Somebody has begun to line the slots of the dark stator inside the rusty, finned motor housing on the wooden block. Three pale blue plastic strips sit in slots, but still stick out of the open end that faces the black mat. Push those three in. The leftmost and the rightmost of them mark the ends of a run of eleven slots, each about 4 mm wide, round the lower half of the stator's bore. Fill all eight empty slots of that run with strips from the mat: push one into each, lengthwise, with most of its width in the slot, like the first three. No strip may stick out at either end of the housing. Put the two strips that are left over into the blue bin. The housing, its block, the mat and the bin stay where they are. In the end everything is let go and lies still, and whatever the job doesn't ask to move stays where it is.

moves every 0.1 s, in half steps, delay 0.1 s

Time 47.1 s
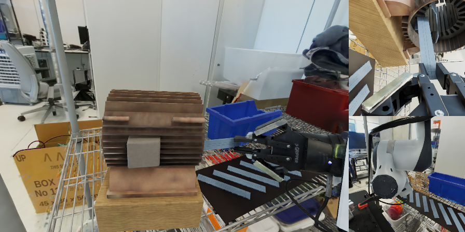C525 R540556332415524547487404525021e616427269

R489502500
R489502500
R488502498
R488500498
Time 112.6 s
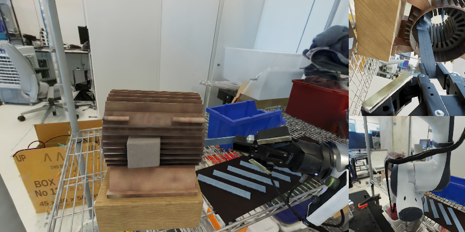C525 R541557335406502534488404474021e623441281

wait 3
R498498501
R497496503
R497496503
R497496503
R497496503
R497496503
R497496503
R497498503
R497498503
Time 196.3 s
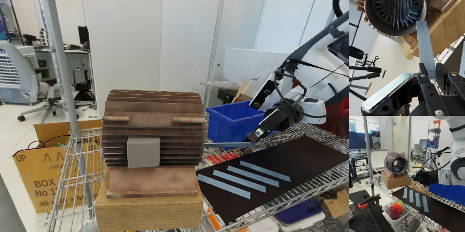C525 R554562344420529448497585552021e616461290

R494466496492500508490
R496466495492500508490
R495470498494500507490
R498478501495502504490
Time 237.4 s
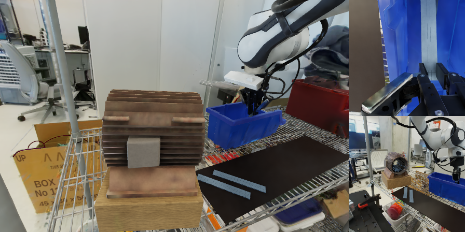C525 R587569406521597509451502587022e594466288

R491506519506502498490
R491504519506502498490
R491502519506502499490
R493496518506502499490
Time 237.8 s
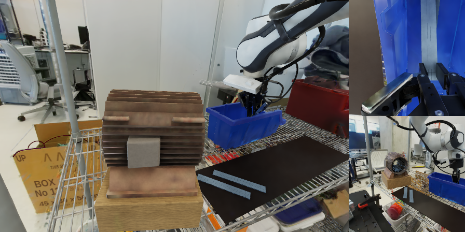C525 R587572406521597509451503587022e594468288

R492490517506502499490
R492488517506502499490
R491488515
R490488513
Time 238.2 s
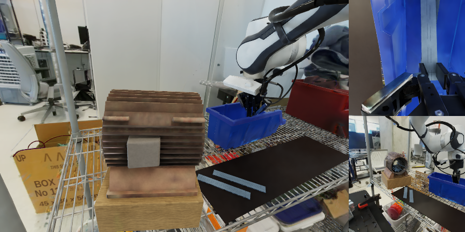C525 R587572407521597510451502587021e594468288

R491490510
R492492508
R495496504
hold
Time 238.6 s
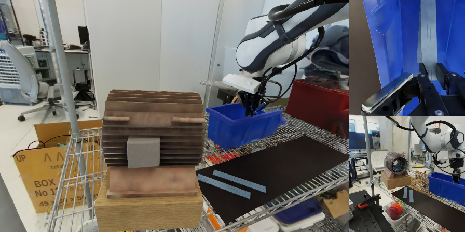C525 R586571408521597512451500587021e594468288

hold
hold
hold
hold
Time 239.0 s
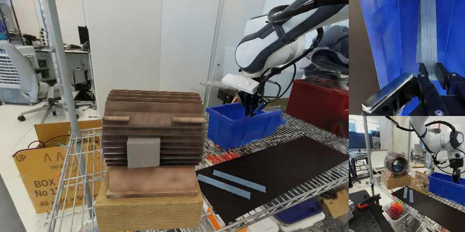C525 R586571408521597512452500587021e594469288

hold
hold
R500498500499500498514
R500498500499500498514
R500498500499500498514
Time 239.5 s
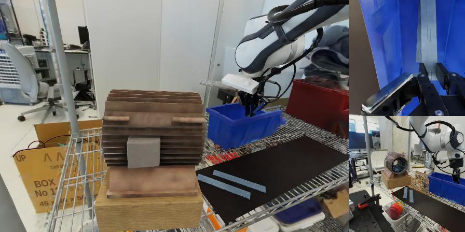C525 R586571408522597512451500587025e594469288

R501500497497500499507
R503500497
R503500497
hold
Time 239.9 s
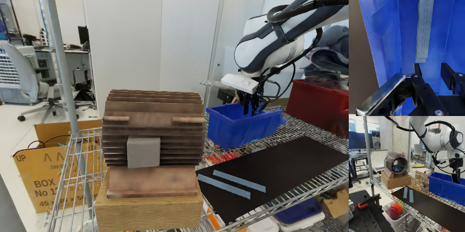C525 R586571408522597512451500587036e594469288

hold
hold
hold
hold
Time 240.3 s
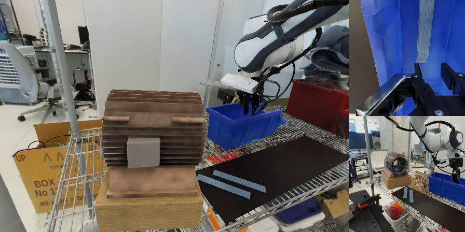C525 R586571408522597511451501587036e594469288

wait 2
R500478500
R500454500
R500410500
R500372496
R495358472498506512500
R489360448498510520500
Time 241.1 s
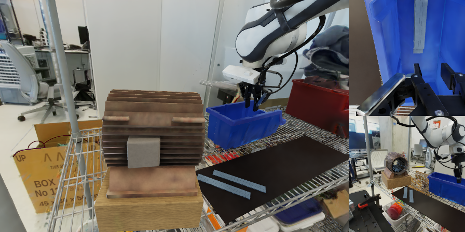C525 R586561410522597512453500588036e595465287

R484408416495516535500
R478456388493522544500
R472494373493526551500
R472514368495526554500
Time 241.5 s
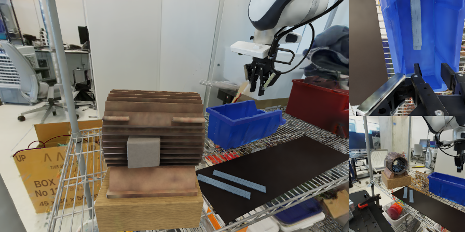C525 R585547405510599511461494592036e597451283

R470520365497528554500
R472518364499526553500
R472516364499526553500
R475514365500526550500
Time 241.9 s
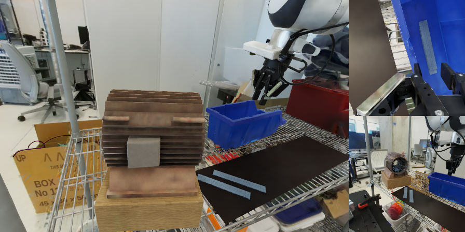C525 R581552392486599509477488597036e603439277

R478516368502526549500
R482518371503526547500
R489510398503520532500
R493514403502520530500
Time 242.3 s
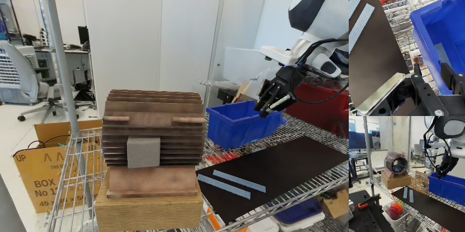C525 R576557377462592511494486599036e609431272

R490518404503520532500
R491514419503516527500
R499524416503518527500
R498530414503520527500
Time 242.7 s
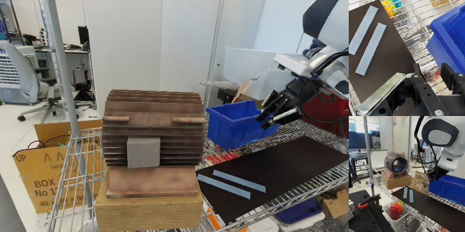C525 R574561367448584514506487599036e614429270

R499526422503518523500
R500538419501518523500
R500546418500520526500
R498546425499520524500
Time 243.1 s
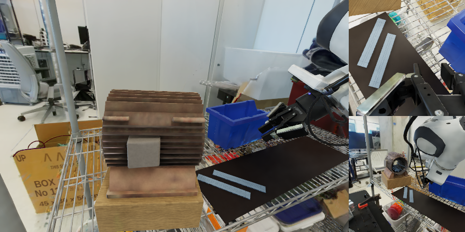C525 R572566359437575520518488598036e619429271

R496556419498518527500
R493560418499518529500
R492554425498518527500
R492558425499518529500
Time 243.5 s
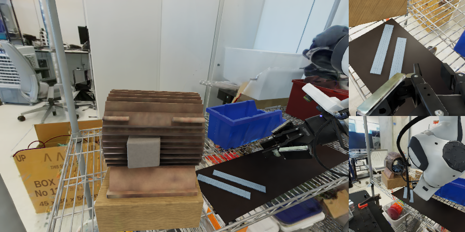C525 R570574349429565527529492595036e624432273

R491556428498518527500
R492550436499516522500
R495548443499512518500
R495542452499510513500
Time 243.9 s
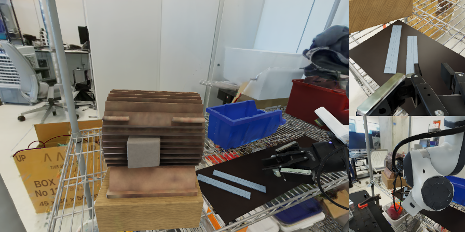C525 R569582342423555533538497593036e630438278

R496536460500508511500
R497524467499506507500
R499522472
R502520480
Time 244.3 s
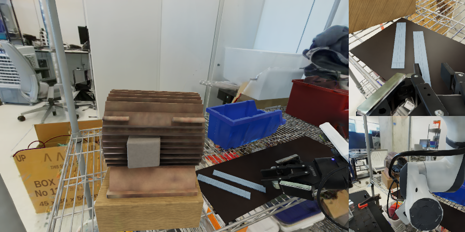C525 R568587338421549535541500591036e633443281

R504520483
R503522486
R505524487
R504526485
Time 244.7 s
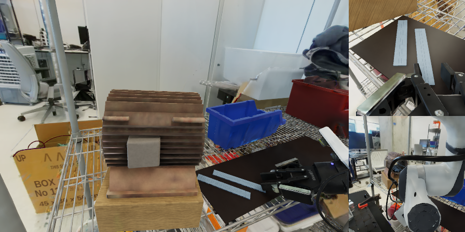C525 R568589337420549535541501591036e634445282

R504522485
R504518485
R503512486
R503508488
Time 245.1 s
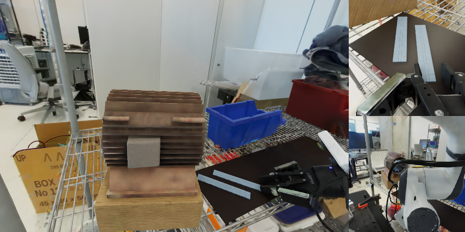C525 R568591337420549536541501591036e634447283

R505506487
R504506485
R504504485
R502504484
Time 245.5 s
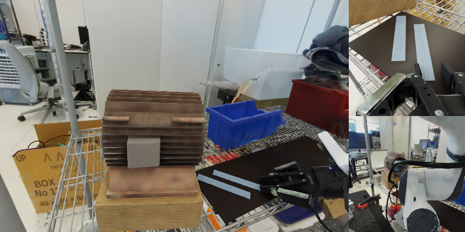C525 R568592338421549536542500591036e634448283

R501502487
R500500489
R500500489
R500500489
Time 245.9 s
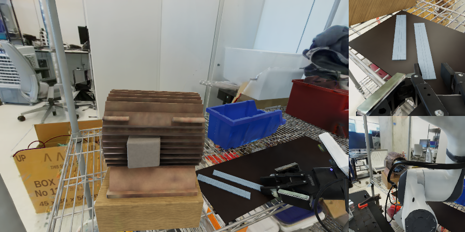C525 R568592337421549537542500591036e634448283

R501500491
R501500493
hold
hold
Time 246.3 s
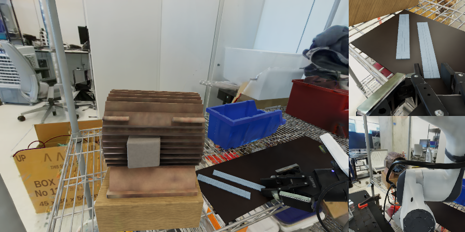C525 R568592335421549536542501591036e634447283

hold
R502500504
R502500504
R502500504
R502500504
R502500504
R502500504
R503502503
R503504503
R503504503
R503504503
R503502503
R503502503
R503502503
R503502503
R503504503
R502502504
R502502504
R502502504
R502502504
R502502504
R502502504
R501502502500500500464
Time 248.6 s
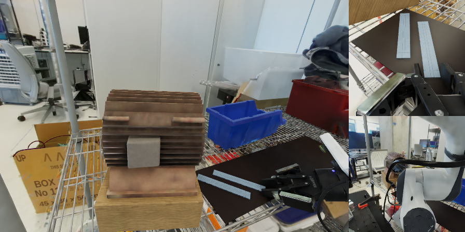C525 R568592335421550536541500591036e634447283

R501502502500500500464
R501504502500500500468
R500504500500500500478
R498504501500500500478
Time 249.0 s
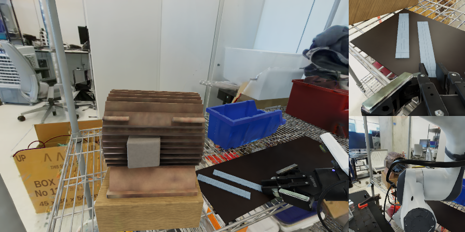C525 R569592336421550536542500591021e634446283

R498504501500500500478
R498504501
R498504501
R497504499
R497504499
R497504499
R497504499
R497504499
R497504499
R498480501496498502490
R496456502494496501490
R494432507480488504490
R491408508469480504490
R486392513460474508490
R482386514456472508490
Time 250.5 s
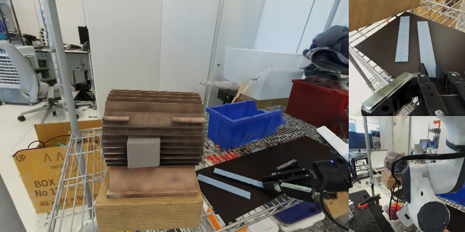C525 R569588337419552527537510592021e633444281

R480390509454470509490
R477396501452470510490
R477402497450470510490
R479406496448468511490
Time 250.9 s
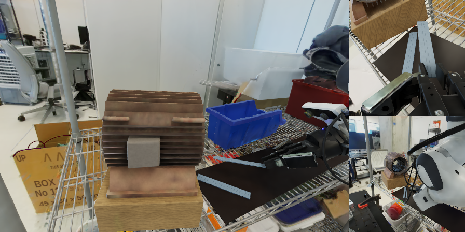C525 R568575342415552505525531592021e631439278

R481408495448468511490
R481412497447468509490
R474420500447466509490
R466426502448464511490
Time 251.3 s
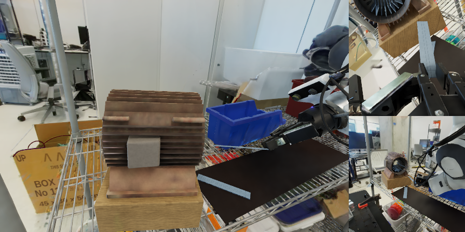C525 R566563344414547482511553584021e629440279

R456452499461470510490
R455474497473478507490
R459490491481482506490
R463490485485484506490
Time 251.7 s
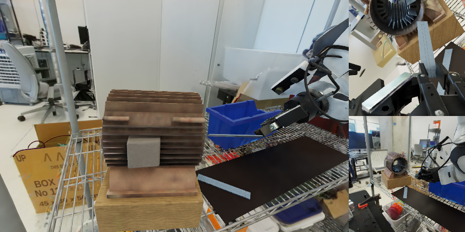C525 R562557346415540466501566575021e628446283

R471484484490486507490
R477480486492488506490
R478476485492488506490
R478474485492488506490
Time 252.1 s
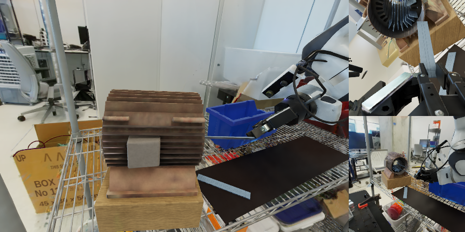C525 R557559347415537462497569573021e626451286

R478476483493488505490
R481476482493490503490
R488476481493490503490
R493474479494490502490
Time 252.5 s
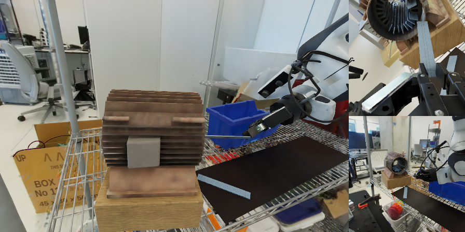C525 R554559347415535461495569572021e625452287

R496474480494492502490
R498474479494492502490
R497474477494492502490
R497476482494492502490
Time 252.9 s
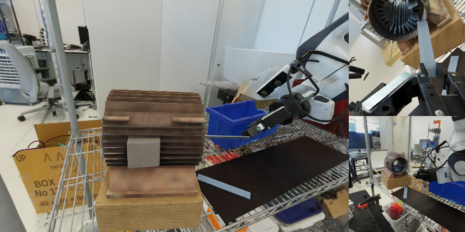C525 R554558347416535459494570571021e625453287

R499482487
R502486495
R506492498
R506496498
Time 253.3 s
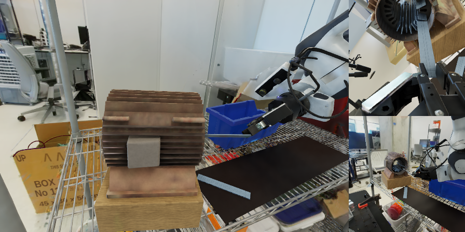C525 R553556345417533456492571570021e625453287

R504498498
hold
hold
R497498497
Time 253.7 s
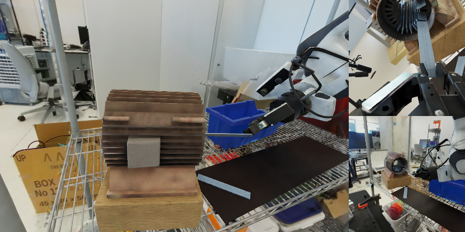C525 R554556345416533456492571570021e626453287

hold
hold
hold
R500502496
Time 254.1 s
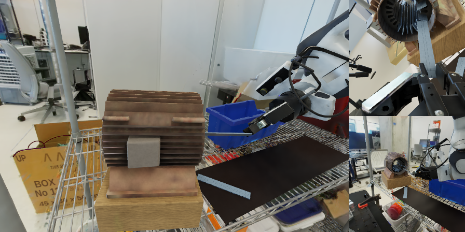C525 R553555345416533456491571570021e626453287

R500502496
hold
hold
hold
hold
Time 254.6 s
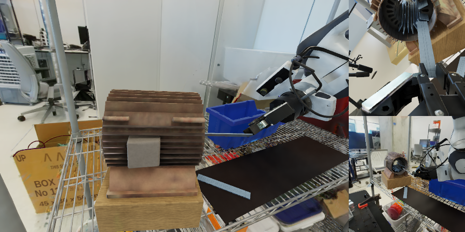C525 R553555345417533456491572569021e626452287

R502504504
R502504504
R483508505501498502490
R467514505502496504490
R466514506
R460516508
R460516513
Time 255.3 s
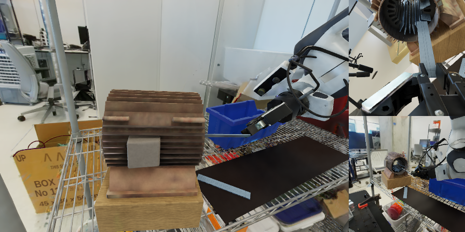C525 R551555343417533454490571569021e625452287

R461516517501500506490
R468514518501500506490
R471512519501502506490
R472512521501502506490
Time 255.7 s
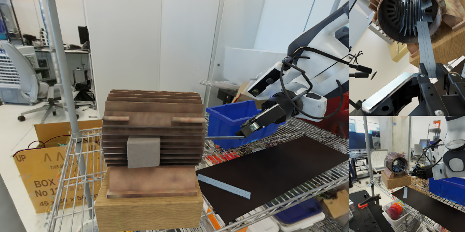C525 R547556343418533453489571569021e623453287

R469512520501502506490
R467510520499502507490
R465510519499504507490
R470510522499504507490
